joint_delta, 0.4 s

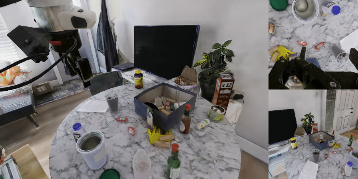R joints -1 -45 -11 -156 7 119 -9, 350 -24 407, 15 21 -97, 5 97 22, 81. Camera 170 -426 572, 65 60 -48, 64 -76 -8

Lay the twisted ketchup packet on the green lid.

R534620480502492604422500
